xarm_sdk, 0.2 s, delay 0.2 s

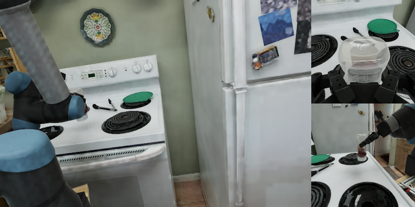R 502 23 156, 77 -32 -55, -38 -92 0, 68. Camera -404 -271 420, 93 -6 -35, -12 -98 -14
arm.set_servo_cartesian([502.3, 22.6, 156.2, -179.5, -56.4, -22.9])
arm.set_gripper_position(681)

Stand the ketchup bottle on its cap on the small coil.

arm.set_servo_cartesian([523.1, -164.6, 139.7, -179.8, -56.6, -61.0])
arm.set_gripper_position(289)
